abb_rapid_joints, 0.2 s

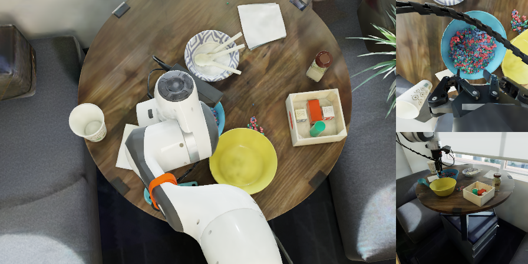R joints -6 18 17 -110 -5 127 -126, 607 105 78, -1 3 -100, -66 -75 -2, 71. Camera 299 90 1255, 25 -3 -97, -11 -99 0
MoveAbsJ [-6.1,18.0,16.6,-109.7,-5.0,127.3,-126.1], vmax, fine, tool0;
g_MoveTo 70.9;

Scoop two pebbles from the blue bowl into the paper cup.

MoveAbsJ [-5.6,17.8,16.2,-109.2,-6.5,126.8,-125.2], vmax, fine, tool0;
g_MoveTo 69.9;
